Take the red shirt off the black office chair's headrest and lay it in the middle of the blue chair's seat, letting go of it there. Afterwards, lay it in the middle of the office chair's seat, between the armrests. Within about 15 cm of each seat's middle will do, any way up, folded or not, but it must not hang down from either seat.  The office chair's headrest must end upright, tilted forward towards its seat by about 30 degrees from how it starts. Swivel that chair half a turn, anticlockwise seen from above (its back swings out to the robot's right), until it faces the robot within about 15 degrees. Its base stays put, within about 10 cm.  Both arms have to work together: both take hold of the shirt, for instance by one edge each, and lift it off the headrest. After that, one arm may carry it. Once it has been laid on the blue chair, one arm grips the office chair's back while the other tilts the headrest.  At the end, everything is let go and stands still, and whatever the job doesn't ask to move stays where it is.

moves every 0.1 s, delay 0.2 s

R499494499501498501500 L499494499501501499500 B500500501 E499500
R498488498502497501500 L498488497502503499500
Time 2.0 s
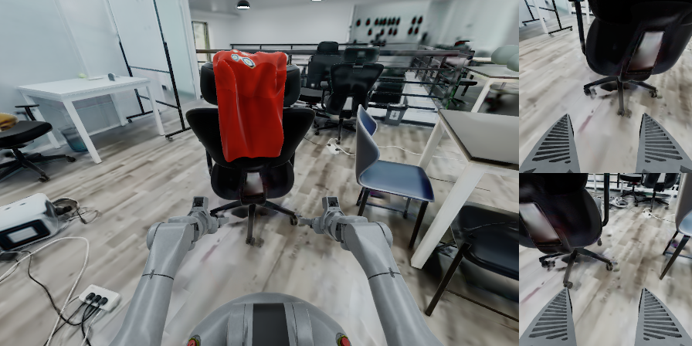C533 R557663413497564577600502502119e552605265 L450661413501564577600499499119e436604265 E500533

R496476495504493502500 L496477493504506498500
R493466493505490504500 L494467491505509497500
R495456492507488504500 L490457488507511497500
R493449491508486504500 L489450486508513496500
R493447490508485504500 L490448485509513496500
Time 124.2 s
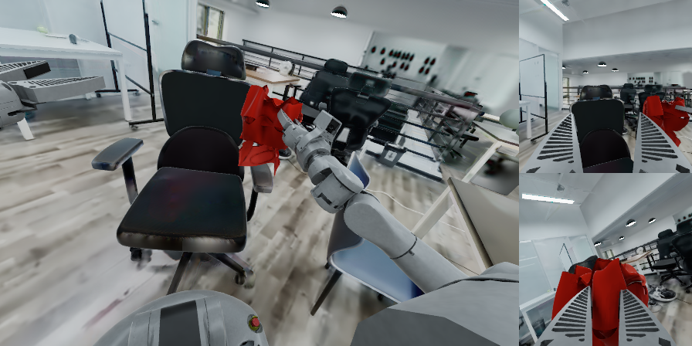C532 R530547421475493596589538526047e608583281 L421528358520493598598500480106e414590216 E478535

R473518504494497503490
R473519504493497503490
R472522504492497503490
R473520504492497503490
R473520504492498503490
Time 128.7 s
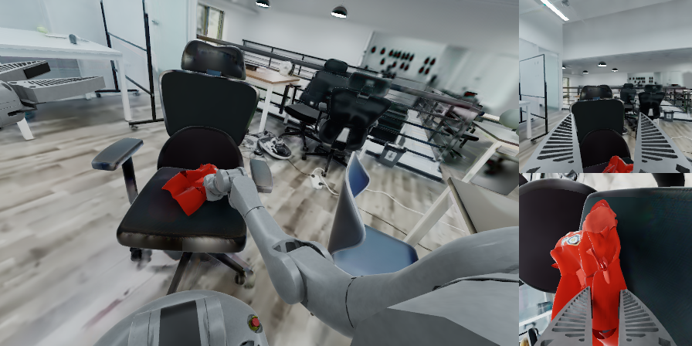C532 R470651438465569563536572441047e530585305 L421528358520493598598500480106e414590216 E478535

R499514494497500500490
R499516493496500499490
R499518492496500499490
R500518491496500499490
R501517491496500499490
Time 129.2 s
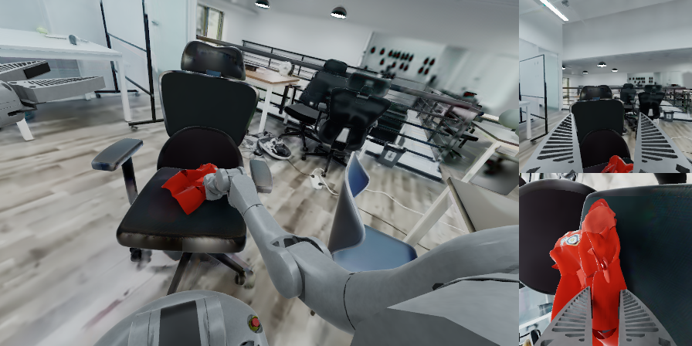C532 R471657441467569564533572439047e528589305 L421534360523493597597500477106e410596218 E478535

R502517490497500499490
R502516490497500499490
R502516490497500499490
R502516491497499499490
R502516491497499499490
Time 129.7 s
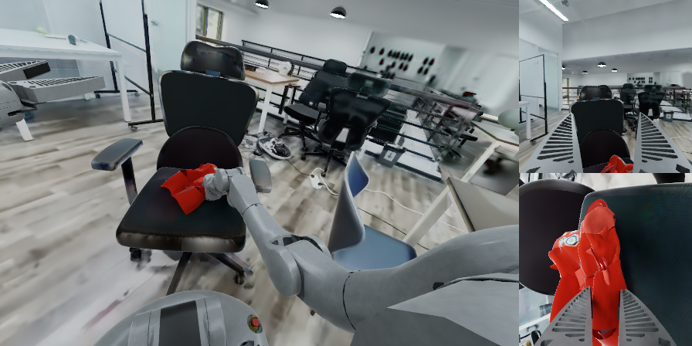C532 R471657441467570564532572438047e527588306 L421534360523493597597500477106e410596218 E478535

R501515491497499499490
R501515491497500498490
R502515491497500498490
R502515491497499498490
R502515491497499498490
R502515491497499499490
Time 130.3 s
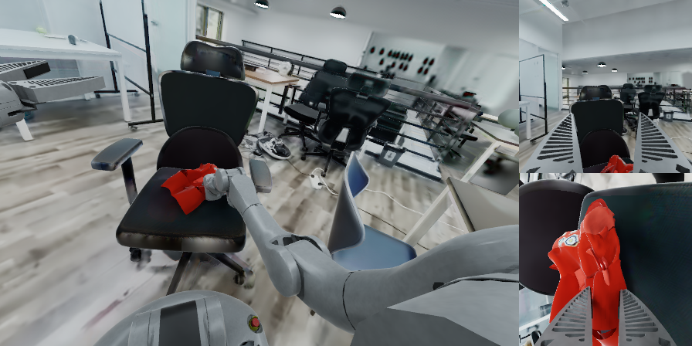C532 R471658441467570564532572438047e527588306 L421534360523493597597500477106e410596218 E478535

R502515491497499499490
R502515491497499498490
R501515491497499498490
R501515491497499498490
R502515491497500498490
R502515490497500498490
R502515490497499498490
R502515491497499498490
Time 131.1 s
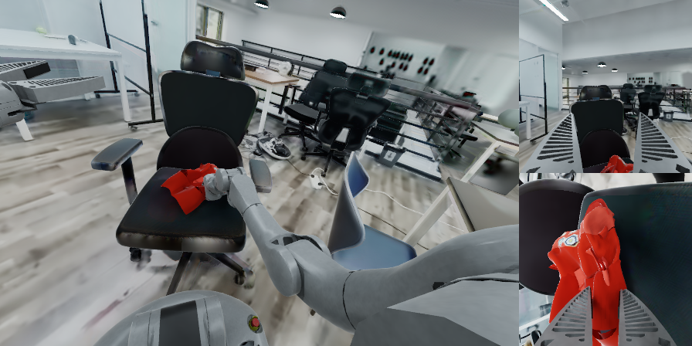C532 R471658441467570564532572438046e527588306 L421534360523493597597500477106e410596218 E478535

R501515491497499499490
R501515491497499499490
R501515491497499498490
R501514491
R499504496
R499503498
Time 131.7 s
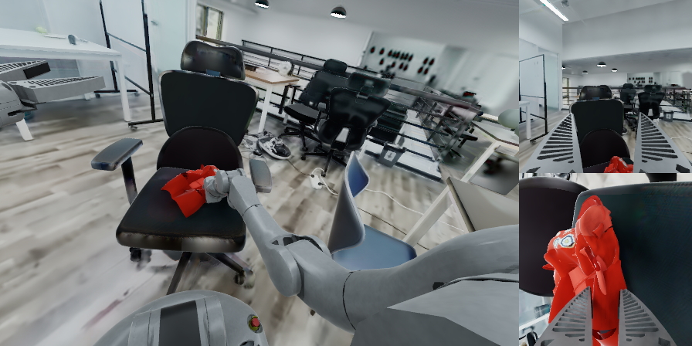C532 R472661439468572562533570436046e527589306 L421534360523493597597500477106e410596218 E478535

R499502499
hold
hold
hold
R499501500500500500540
R499501500500500500540
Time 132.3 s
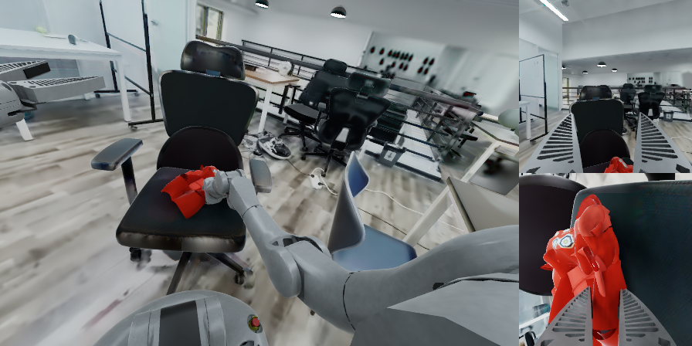C532 R472662438467572561534569436046e528589305 L421534360523493597597500477106e410596218 E478535

R500501500500500500540
R500501501500500500518
R500502500500500500509
hold
hold
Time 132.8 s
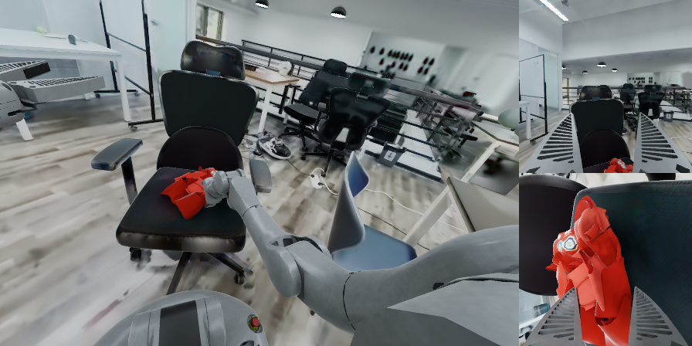C532 R472662438468572561534569436094e528589305 L421534360523493597597500477106e410596218 E478535

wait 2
R502496497501500501500
R503491494
R508482485502500501500
R512473480504499502500
R515464477506498502505
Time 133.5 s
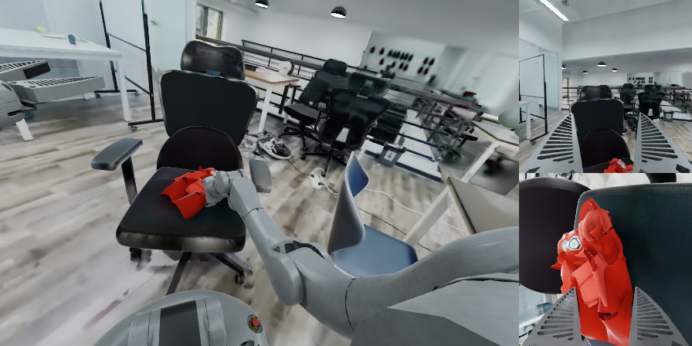C532 R472656436466570563533572439094e531593300 L421534360523493597597500477106e410596218 E478535

R515459476507498502505
R513453479510497501507
R512452482511496500506
R511451483511496499508
R510450484512496500507e513509480
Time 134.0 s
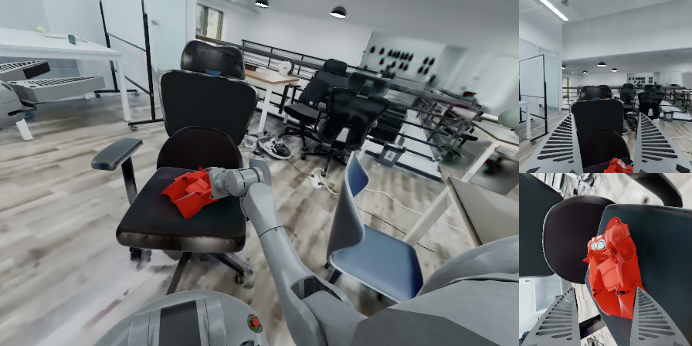C532 R478631426461557572534582453101e539602287 L421534360523493597597500477106e410596218 E478535

R507472491507497500500e505505487
R503495496
hold
hold
hold
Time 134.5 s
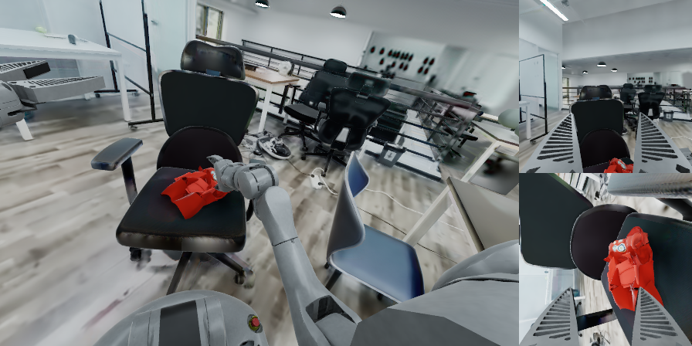C532 R480619421458550576536586464107e544605281 L421534360523493597597500477106e410596218 E478535

hold
hold
hold
hold
hold
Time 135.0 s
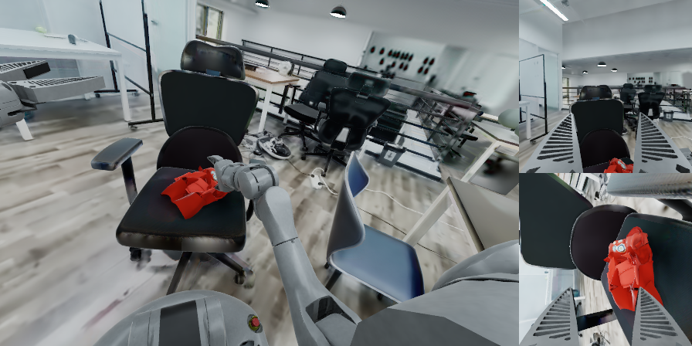C532 R480619422458549576535586464107e543605281 L421534360523493597597500477106e410596218 E478535

hold
hold
hold
hold
hold
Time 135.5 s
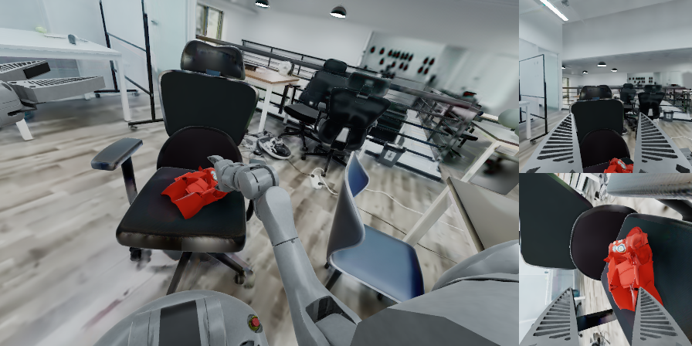C532 R481619422458549576535586464107e543605281 L421534360523493597597500477106e410596218 E478535

hold
hold
hold
hold
hold
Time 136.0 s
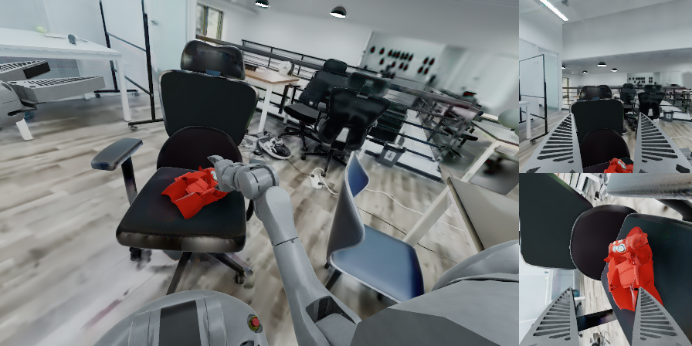C532 R481619422458549576535586464107e543605281 L421534360523493597597500477106e410596218 E478535

done
